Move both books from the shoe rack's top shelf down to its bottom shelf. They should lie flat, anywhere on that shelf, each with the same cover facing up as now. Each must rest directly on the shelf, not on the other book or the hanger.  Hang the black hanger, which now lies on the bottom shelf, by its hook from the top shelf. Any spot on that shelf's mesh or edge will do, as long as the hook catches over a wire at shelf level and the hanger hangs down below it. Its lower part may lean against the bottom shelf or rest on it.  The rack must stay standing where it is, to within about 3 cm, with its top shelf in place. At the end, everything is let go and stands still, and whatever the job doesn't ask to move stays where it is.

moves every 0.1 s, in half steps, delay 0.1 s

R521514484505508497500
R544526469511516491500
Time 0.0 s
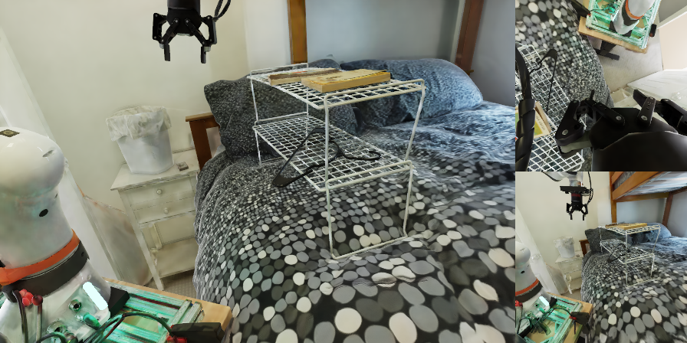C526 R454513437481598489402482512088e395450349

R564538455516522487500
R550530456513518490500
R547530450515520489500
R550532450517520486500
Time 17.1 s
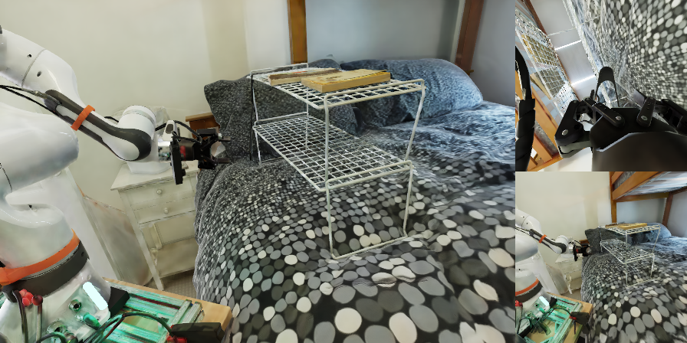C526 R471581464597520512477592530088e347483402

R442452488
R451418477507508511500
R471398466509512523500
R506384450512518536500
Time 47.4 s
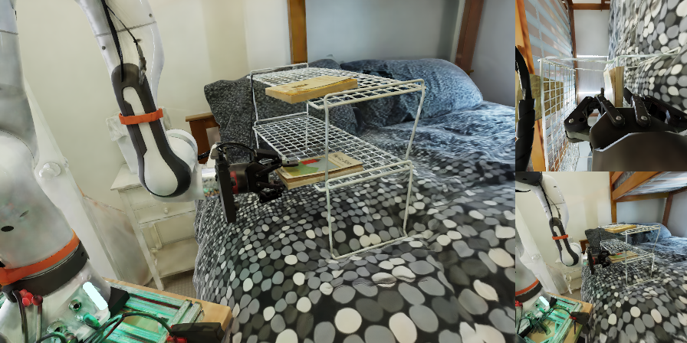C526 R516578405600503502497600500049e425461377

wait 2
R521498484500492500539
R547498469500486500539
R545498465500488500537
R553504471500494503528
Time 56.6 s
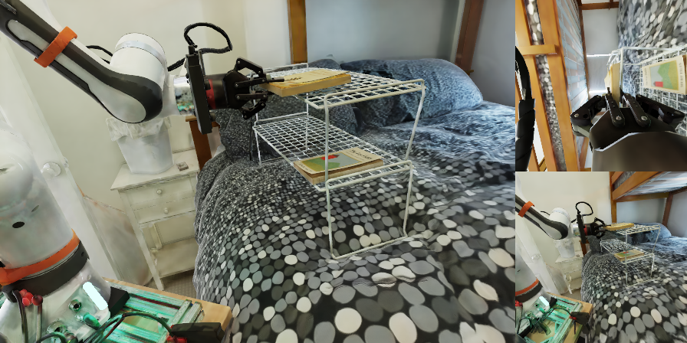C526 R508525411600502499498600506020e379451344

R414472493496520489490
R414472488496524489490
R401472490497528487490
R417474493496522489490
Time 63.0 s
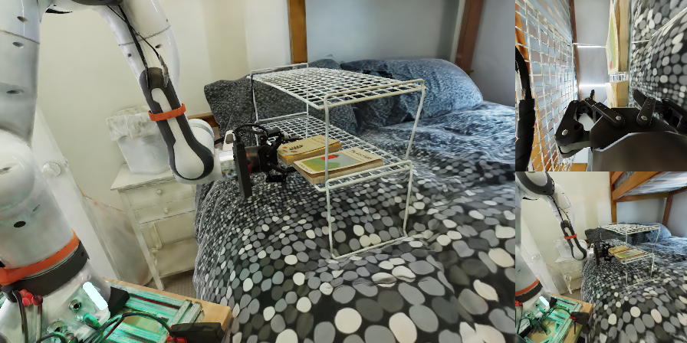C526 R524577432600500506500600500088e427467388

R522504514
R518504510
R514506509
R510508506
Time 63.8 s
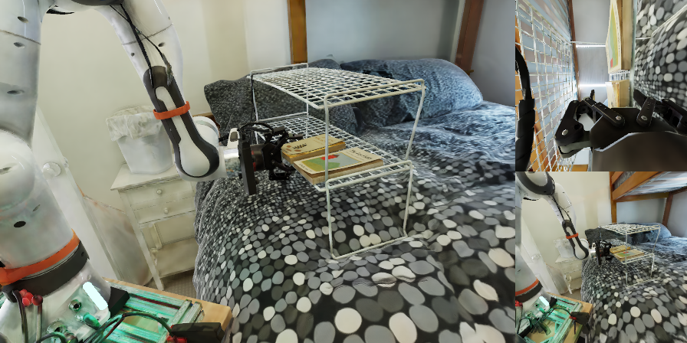C526 R526577434600501506498600501088e427468388

R504502501
hold
hold
hold
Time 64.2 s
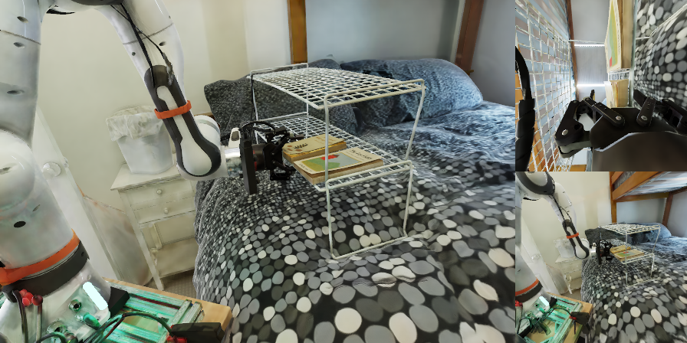C526 R527577434600503507497600500088e427468388

hold
hold
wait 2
R467496499
R439496495
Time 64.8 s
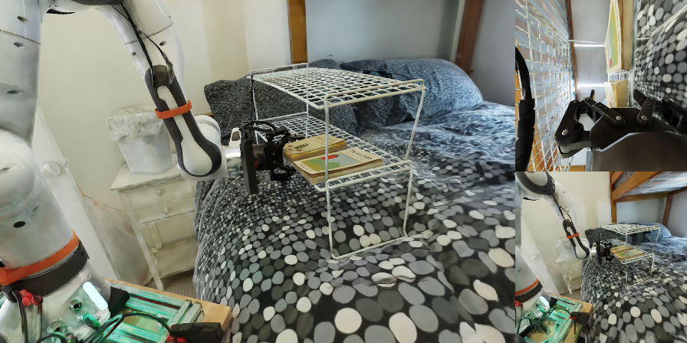C526 R527577434600503507497600499088e427468388

R427494494
R409484484
R399476480501504496500
R406472478502504494500
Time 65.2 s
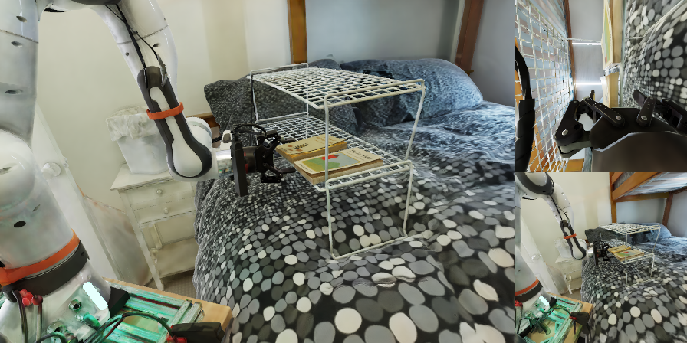C526 R517579435600505508495600499088e424466388

R403464479502504494500
R409458478502504494500
R417456477502504494500
R415434481504504493500
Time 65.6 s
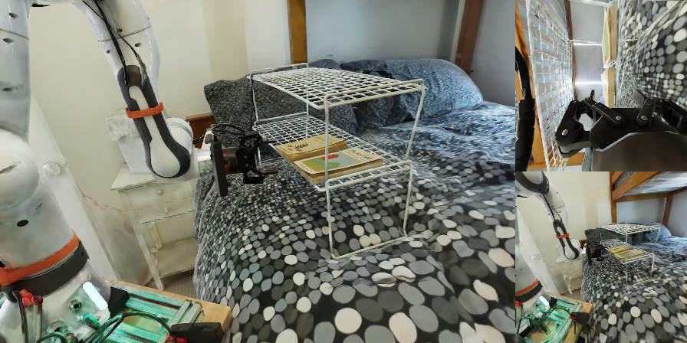C526 R505577435600505508495600498088e418463387

R410414482502504494500
R432424482502502494500
R451438480501502493500
R474462475
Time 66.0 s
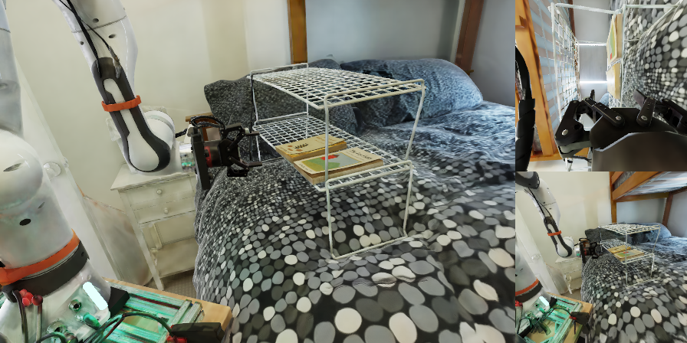C526 R496569436600503508497600499088e412459384

R487480476
R490488478
R491490482
R492488485
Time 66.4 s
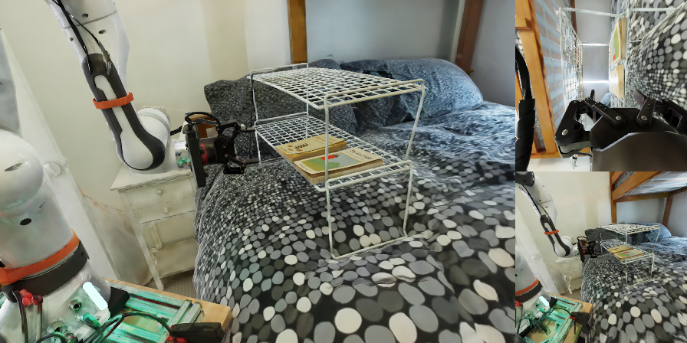C526 R495568434600503507497600499088e409457382

R492488491
R495490496
R500494497
R501498498
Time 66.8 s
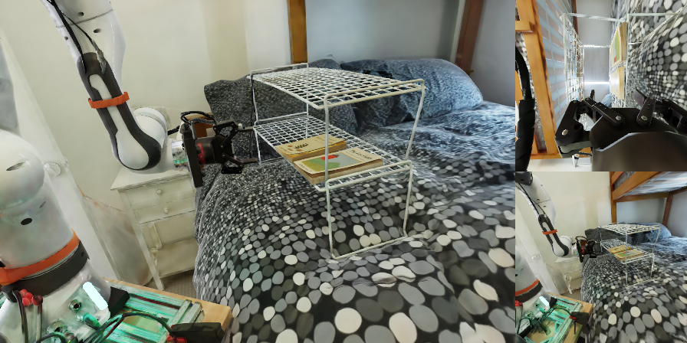C526 R493567433600502507498600499088e408457381

hold
hold
hold
hold
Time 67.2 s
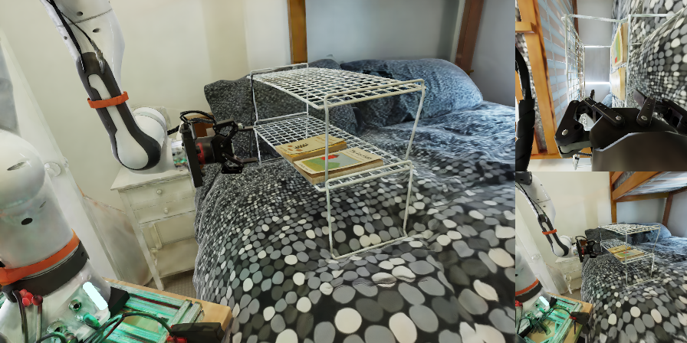C526 R494566433600502506498600499088e408457381

hold
hold
hold
hold
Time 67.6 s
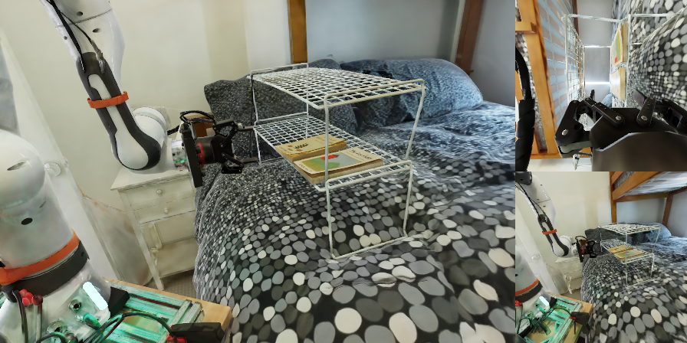C526 R494566433600502506498600499088e408457381

hold
hold
hold
hold
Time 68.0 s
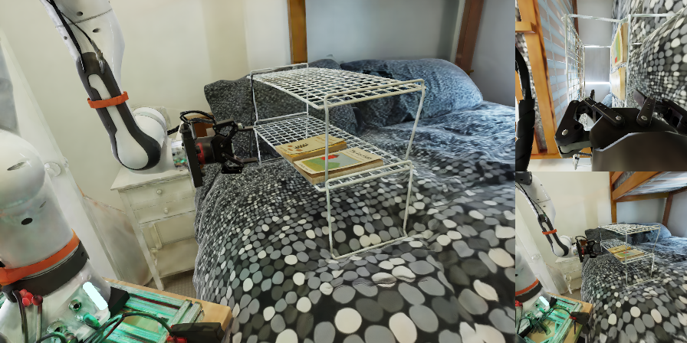C526 R494566433600502506498600499088e408457381

hold
hold
hold
hold
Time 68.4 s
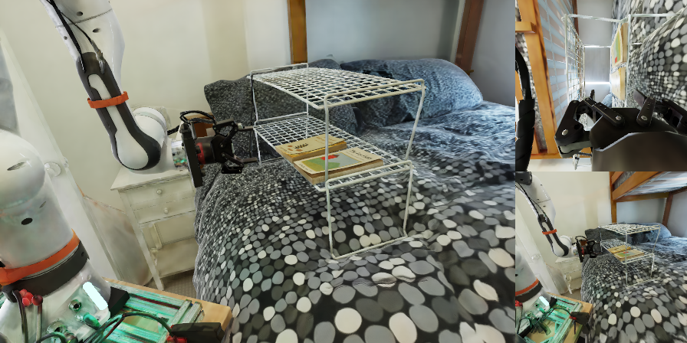C526 R494566433600502506498600499088e408457381

done
